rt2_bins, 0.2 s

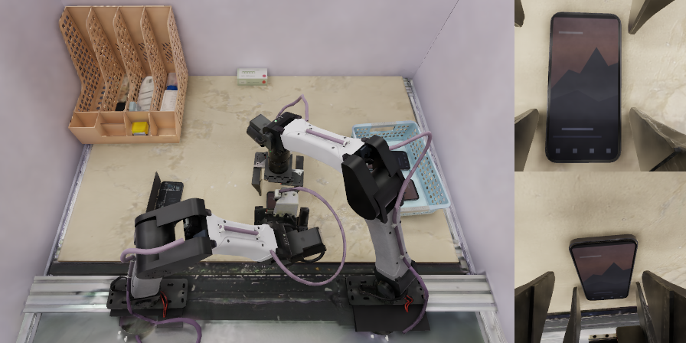R 274 -35 41, -2 -4 -100, -11 -99 4, 88. L 186 -38 19, 80 -2 -60, -3 -100 0, 88. Camera -111 33 859, 48 -1 -88, -2 -100 1

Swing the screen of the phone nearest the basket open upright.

0 127 125 124 127 128 134 0 125 130 123 130 133 127 1
